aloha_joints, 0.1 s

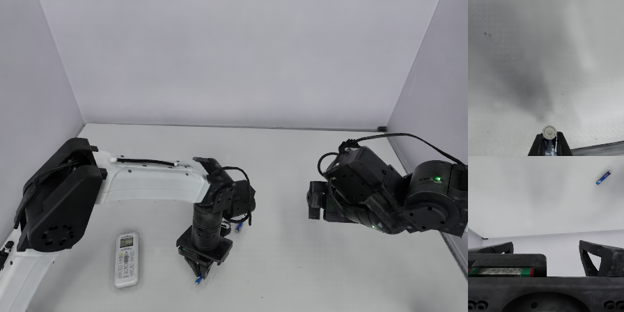R joints 58 70 58 -45 36 47, 241 -199 214, 73 8 -68, -3 100 8, 95. L joints -58 128 99 -72 9 -33, 179 66 35, -24 10 -97, -42 -91 1, 9. Camera -165 1 671, 76 0 -66, 1 -100 2
[-1.016, 2.230, 1.724, -1.259, 0.159, -0.579, 0.10, 1.014, 1.217, 1.017, -0.781, 0.620, 0.824, 1.00]

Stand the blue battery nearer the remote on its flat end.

[-1.071, 1.995, 1.608, -1.219, 0.034, -0.671, 0.02, 1.014, 1.217, 1.017, -0.781, 0.620, 0.824, 1.00]
